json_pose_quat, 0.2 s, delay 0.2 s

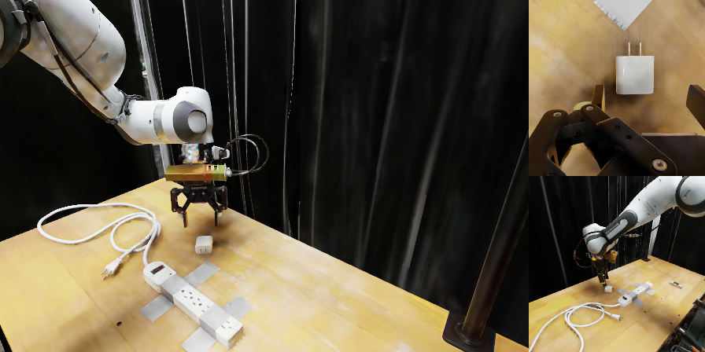R 671 108 69, -19 -18 -96, -69 73 0, 77. Camera 277 -422 515, 71 56 -43, 62 -78 -1
{"arm": {"position": [0.671, 0.108, 0.069], "rotation": [0.124, 0.367, -0.921, 0.048], "gripper": 0.077}}

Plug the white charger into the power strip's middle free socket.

{"arm": {"position": [0.668, 0.101, 0.038], "rotation": [0.122, 0.374, -0.918, 0.048], "gripper": 0.073}}
